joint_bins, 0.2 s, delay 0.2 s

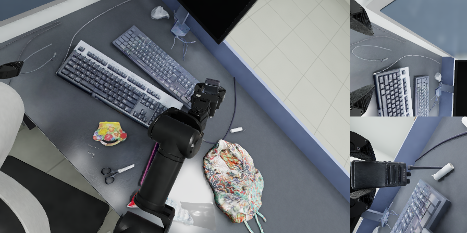R joints -20 -14 3 -105 -161 -54 -15, 659 -347 168, 90 -12 -42, -8 90 -42, 51. L joints 23 23 19 -157 62 73 32, 380 229 173, 81 -12 -58, -14 -99 0, 92. Camera 113 -159 848, 46 -15 -88, 39 -85 35

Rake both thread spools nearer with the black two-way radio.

129 127 127 127 128 129 127 29 128 128 128 128 128 128 128 255
